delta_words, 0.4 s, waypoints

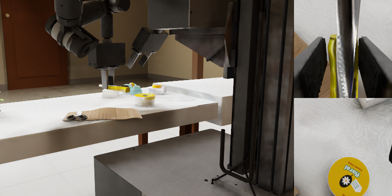R -45 95 1238, -51 81 30, 49 -1 87, 86. L -150 172 1157, -1 100 2, 60 -1 80, 25. Camera 265, 0 19 98, 100 0 0

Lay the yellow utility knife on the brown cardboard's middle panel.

R right 24 up 24 away 50 tipaway 2 cw 11 tipleft 2 close 1 L left 5 down 17 near 48 tipaway 1 cw 25 tipleft 1 close 7
